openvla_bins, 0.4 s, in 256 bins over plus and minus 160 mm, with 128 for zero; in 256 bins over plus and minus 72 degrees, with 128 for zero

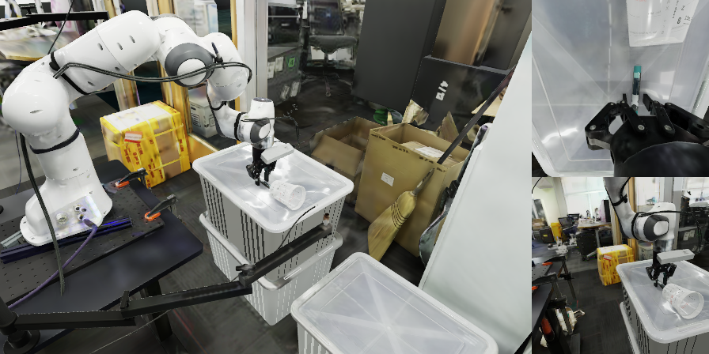R -16 14 1366, -1 83 56, -78 34 -52, 44. Camera 792, 1 -83 -56

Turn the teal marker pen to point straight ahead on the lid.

126 126 125 128 127 128 0
